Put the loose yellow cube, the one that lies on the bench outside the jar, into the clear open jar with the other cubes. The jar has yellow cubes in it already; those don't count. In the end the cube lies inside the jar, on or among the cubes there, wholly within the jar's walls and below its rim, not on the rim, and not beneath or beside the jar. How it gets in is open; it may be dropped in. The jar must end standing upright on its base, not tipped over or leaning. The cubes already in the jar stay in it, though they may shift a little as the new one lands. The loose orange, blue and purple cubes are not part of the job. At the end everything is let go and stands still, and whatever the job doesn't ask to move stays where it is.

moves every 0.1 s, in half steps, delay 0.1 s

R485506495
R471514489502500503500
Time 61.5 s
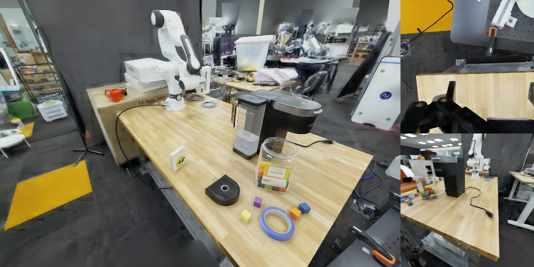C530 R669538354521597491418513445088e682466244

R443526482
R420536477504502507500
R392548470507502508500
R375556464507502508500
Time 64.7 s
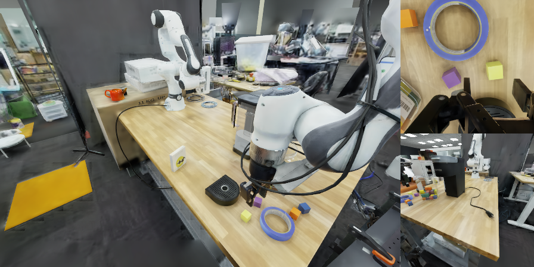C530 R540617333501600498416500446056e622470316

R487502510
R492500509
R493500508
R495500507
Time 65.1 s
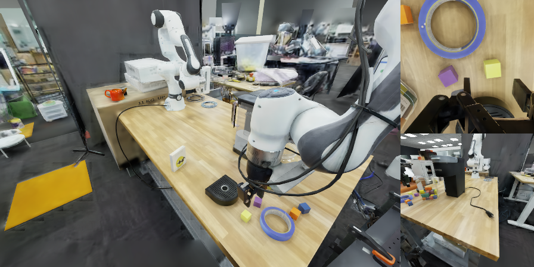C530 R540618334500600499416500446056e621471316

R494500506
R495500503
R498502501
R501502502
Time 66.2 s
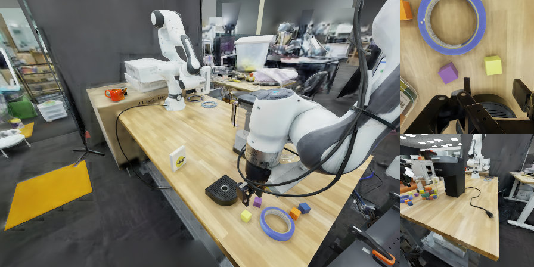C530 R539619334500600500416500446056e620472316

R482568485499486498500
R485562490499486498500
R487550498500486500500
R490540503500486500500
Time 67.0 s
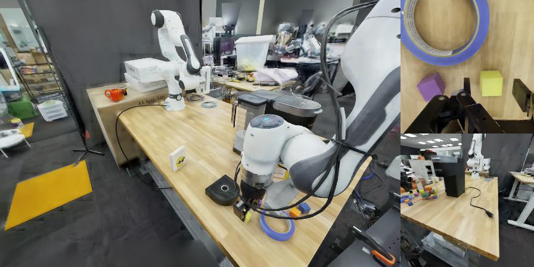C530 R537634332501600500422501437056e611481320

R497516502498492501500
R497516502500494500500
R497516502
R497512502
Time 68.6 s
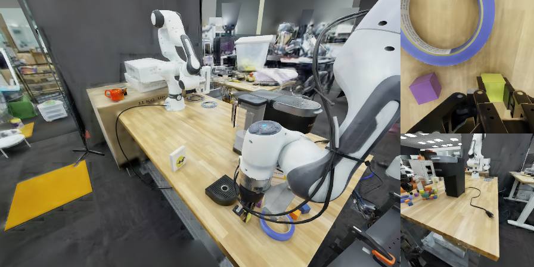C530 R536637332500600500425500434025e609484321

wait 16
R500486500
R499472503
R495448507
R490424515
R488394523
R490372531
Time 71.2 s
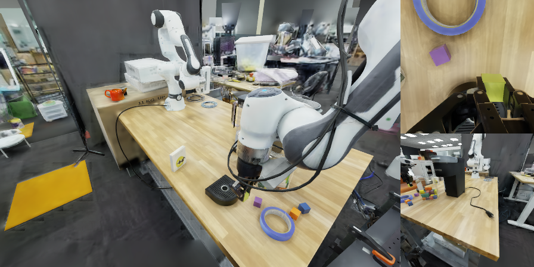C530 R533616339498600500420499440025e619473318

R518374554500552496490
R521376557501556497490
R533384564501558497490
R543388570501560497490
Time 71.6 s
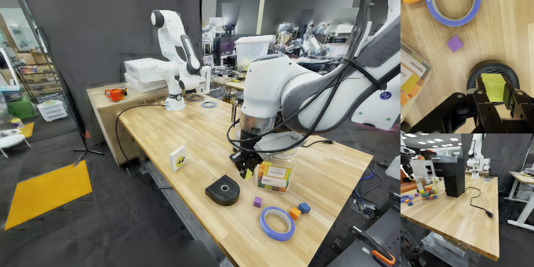C530 R536600348499600500408499460025e627466313

R558400573501560497490
R569408571500560496490
R585422567500560496490
R595432561498560497490
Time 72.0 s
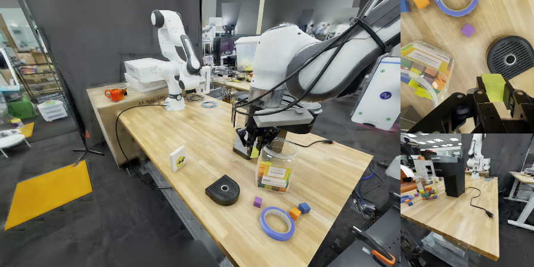C530 R543587359499600500401499488025e634461309

R606446552499560498490
R615454547501560497490
R613464536501560497490
R611470528501560497490
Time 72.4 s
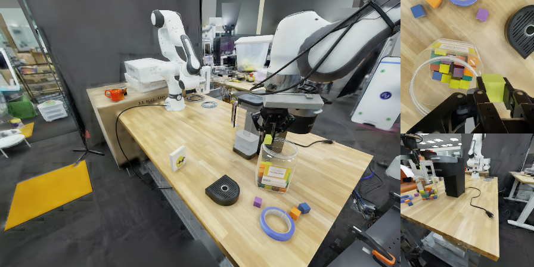C530 R558581368499600500401499517025e642457305

R594476519501558497490
R580480514501558497490
R556482509502548499490
R538484506502538499490
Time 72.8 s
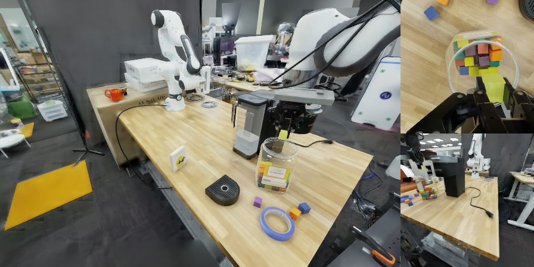C530 R572580372500600499410500543025e647455301

R521484504502524499490
R509484504502516499490
R502484503503510501490
R499484505503508501490
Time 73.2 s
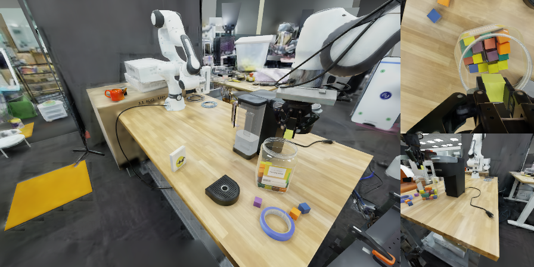C530 R576580372500600499415501553025e649454300

R499484505
R497486506
R499488505
R498490504
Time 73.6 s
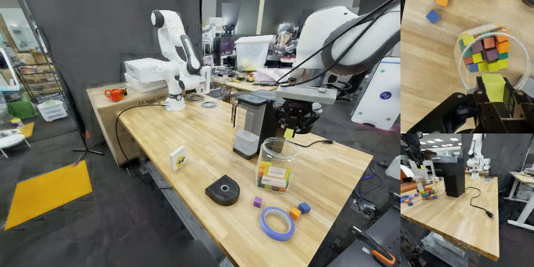C530 R576579372500600500417500555025e650454299

R498494501
hold
hold
hold
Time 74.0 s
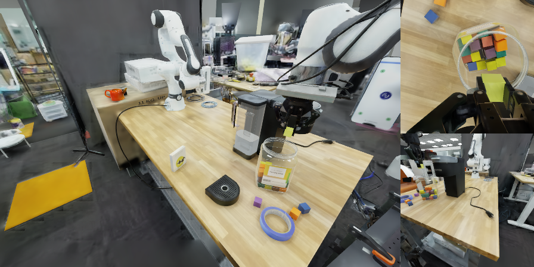C530 R576578373499600501417499556025e650454298

hold
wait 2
R487528501
R473554497
R462570499
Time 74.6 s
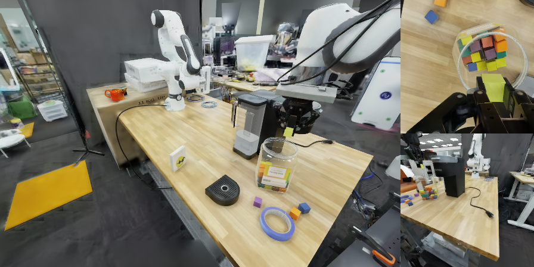C530 R575578372500600500417500556025e649454299

R463582503
R469578506
R474570511
R478556510
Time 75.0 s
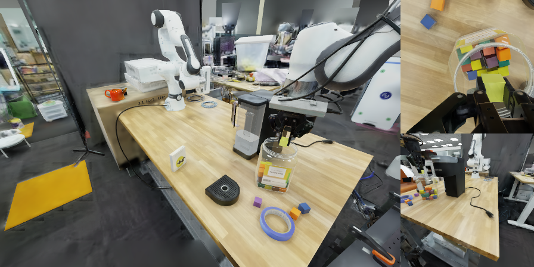C530 R573588371501600499417501556025e645456304

R478544510
R480536509
R482532508
R482530508
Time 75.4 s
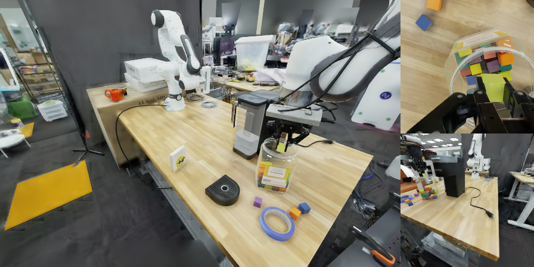C530 R572594371501600499417501556025e643458308

R483530507
R483530507
R483526507
R486520508501498502515
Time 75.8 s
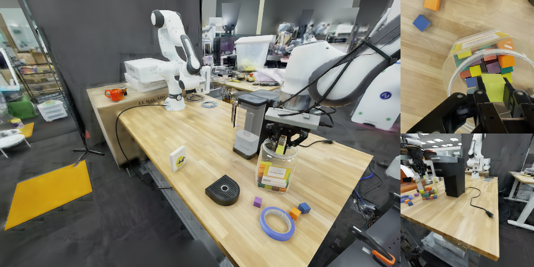C530 R572597371501600499417501556025e642459310

R486516508501498502515
R484512509503498501515
R486510508503498501510
R486510508
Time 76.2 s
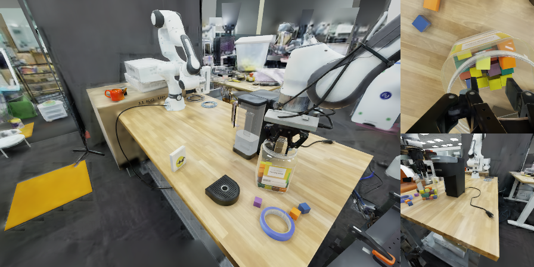C530 R572598371501600499417501556040e641459311

R488510507
R492508507
R497506506
R500502504
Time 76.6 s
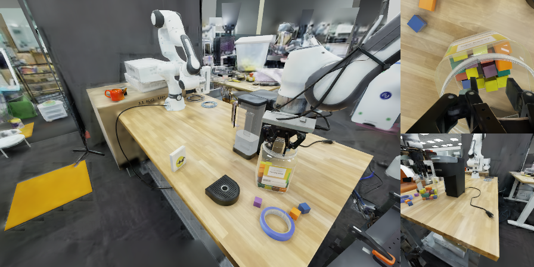C530 R570599372500600500417501555041e640460312

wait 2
R501496497
R501496497
R501498497
R502496499
R503498498
R503498498
R503498498
R503498498
R503498498
R503498498
R503498498
R503498498
R503498498
R503462498
R503426498
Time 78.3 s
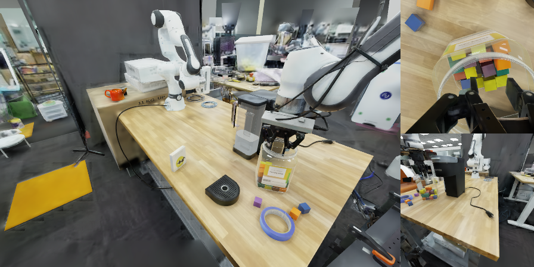C530 R570599373500600500417500555041e640460311

R505386497
R505358493
R502356492496500500540
R500366488494498501540
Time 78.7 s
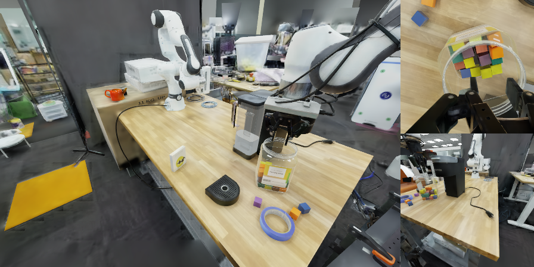C530 R570585374501600502417499556042e645456305

R497412488494496501540
R496456489492496502535
R496488489491496501526
R494504490491496501517
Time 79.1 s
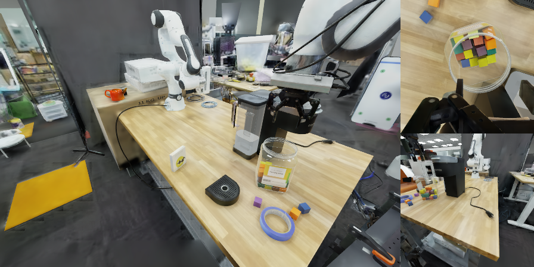C530 R571570373500600504418498557076e650454297

R492506491491496501508
R493506492491496501500
R493506495493496500500
R493504500
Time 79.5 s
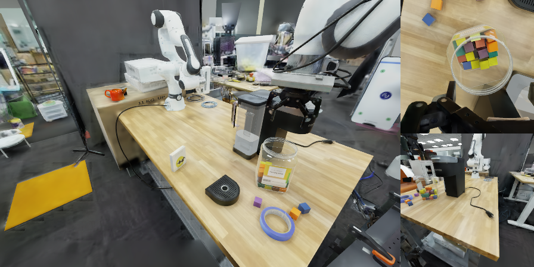C530 R571571372500600501417499556088e650454297

R492502502
R493500504
R498500504
hold
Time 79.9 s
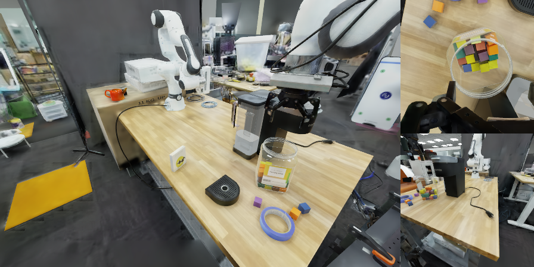C530 R570571372500600500416500555088e649454298

hold
hold
hold
hold
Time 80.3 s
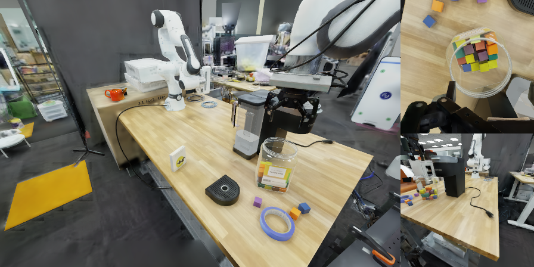C530 R570571372500600500416500555088e649454298

hold
hold
hold
hold
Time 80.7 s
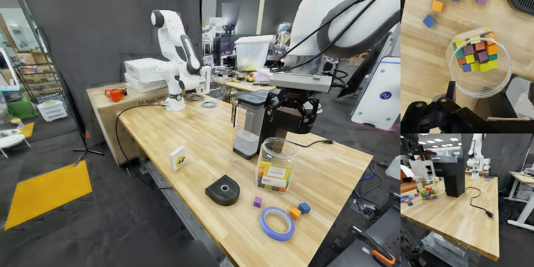C530 R570571372500600500416500555088e649454298

hold
hold
hold
hold
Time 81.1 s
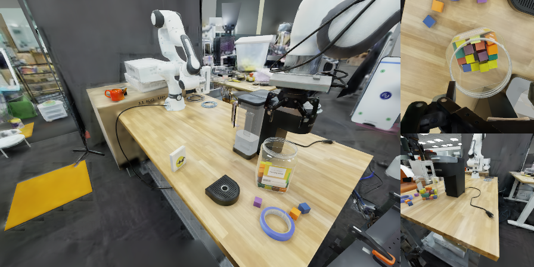C530 R570571372500600500416500555088e649454298

hold
hold
hold
hold
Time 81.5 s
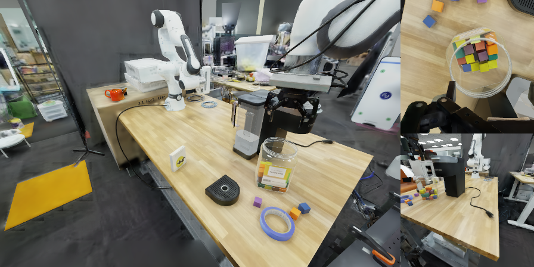C530 R570571372500600500416500555088e649454298

done
